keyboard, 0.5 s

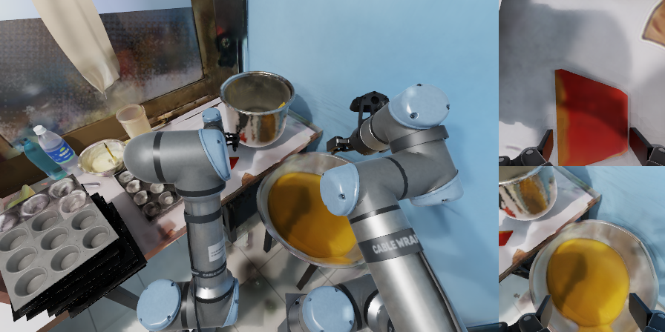R 285 497 465, 3 87 49, 100 -1 -5, 88. L -130 897 774, 7 100 7, -1 7 -100, 87. Camera 911, 0 77 64, 100 0 0

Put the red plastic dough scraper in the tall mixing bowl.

L> d1 f3 i1
